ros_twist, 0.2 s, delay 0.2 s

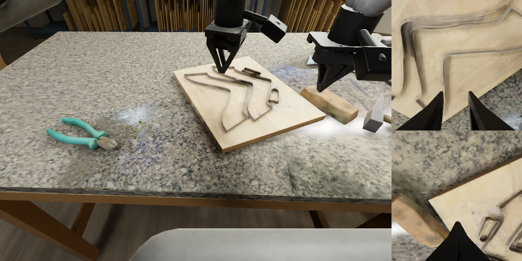R 401 -190 95, 0 1 -100, 8 100 1, 0. L 486 -4 96, 0 0 -100, -92 39 0, 27. Base. Camera 66 59 312, 70 1 -72, 0 -100 -1

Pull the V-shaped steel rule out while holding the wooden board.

right_twist: {linear: {x: 0.000, y: 0.000, z: 0.000}, angular: {x: 0.00, y: 0.00, z: 0.00}}
right_gripper: {position: 0.000}
left_twist: {linear: {x: 0.000, y: 0.000, z: 0.000}, angular: {x: 0.00, y: 0.00, z: 0.00}}
left_gripper: {position: 0.026}
cmd_vel: {linear: {x: 0.016, y: -0.001}, angular: {z: 0.00}}
